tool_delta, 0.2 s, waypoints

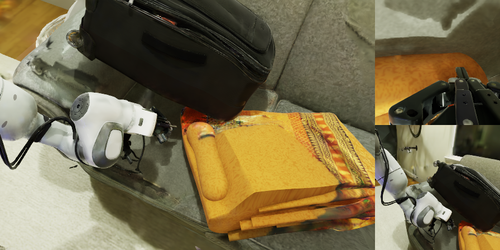R -50 773 466, 58 76 30, -37 -8 93, 0. Camera 840, 0 85 52, 100 0 0

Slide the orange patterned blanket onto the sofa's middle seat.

R517505526497497500500
